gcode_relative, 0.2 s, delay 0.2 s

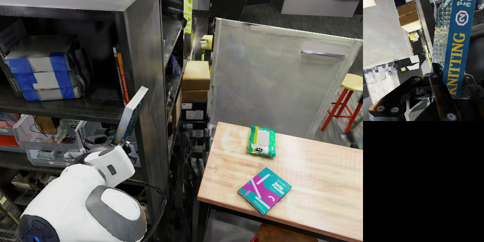R 322 147 594, 90 -20 -39, 33 90 29, 22. Camera -140 39 1052, 75 -9 -66, -12 -99 0

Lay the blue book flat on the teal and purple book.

G91 G1 X10.9 Y-48.2 Z-34.9 A-1.1 B7.9 C-3.1 S0.0
